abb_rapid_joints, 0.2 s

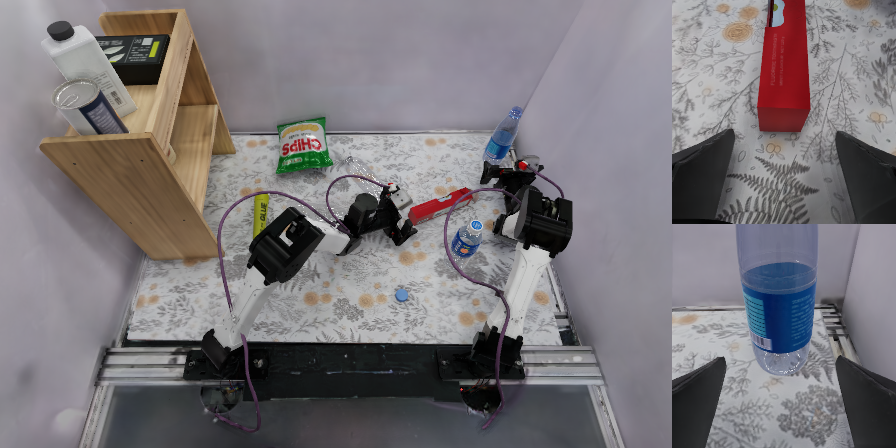R joints -22 144 71 83 -21 4, 577 -469 66, 99 -1 15, -1 -100 0, 89. L joints -45 137 79 45 22 4, 397 -168 37, 39 -89 -22, -92 -40 1, 86. Camera -167 29 961, 51 1 -86, 0 -100 -1
T_ROB_R: MoveAbsJ [-22.1,144.5,70.8,83.0,-20.9,3.7], vmax, fine, tool0;
T_ROB_R: g_MoveTo 89.2;
T_ROB_L: MoveAbsJ [-45.1,136.9,79.0,44.5,21.7,4.4], vmax, fine, tool0;
T_ROB_L: g_MoveTo 86.2;

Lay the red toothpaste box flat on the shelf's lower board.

T_ROB_R: g_MoveTo 89.6;
T_ROB_L: MoveAbsJ [-46.0,140.2,84.3,41.8,20.4,4.1], vmax, fine, tool0;
T_ROB_L: g_MoveTo 73.5;
